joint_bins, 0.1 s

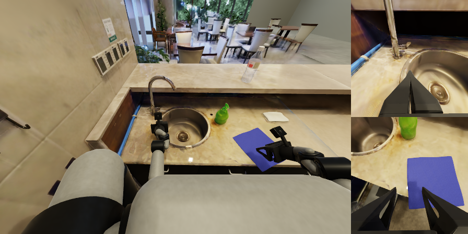R joints 53 42 62 -145 29 53 -47, 343 -381 121, 61 21 -76, 33 -95 0, 59. L joints 27 -4 -4 -115 -11 17 1, 567 161 78, 96 6 -29, 7 -100 0, 0. Torso joints 720. Base. Camera 67 60 629, 70 0 -72, 0 -100 0

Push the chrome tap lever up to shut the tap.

128 128 128 128 128 128 128 164 113 122 132 144 127 130 128 0 128 128 128 128
